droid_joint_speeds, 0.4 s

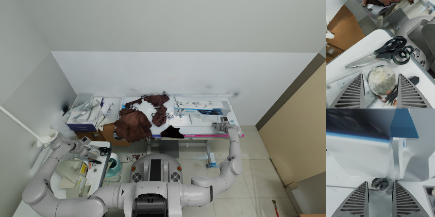R joints -51 -57 -19 -58 36 -43 30, 678 -572 33, 67 5 -74, 8 -100 0, 60. L joints 149 87 -53 -93 -32 40 -57, 390 521 41, 22 -18 -96, -66 -75 -1, 83. Camera -129 -41 1233, 64 -2 -77, -1 -100 1

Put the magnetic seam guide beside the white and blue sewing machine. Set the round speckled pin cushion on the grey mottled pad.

[0.02, 0.02, -0.02, 0.03, -0.01, 0.02, 0.01, 0.50, -0.14, -0.01, 0.15, -0.01, 0.01, 0.00, 0.00, 0.30]
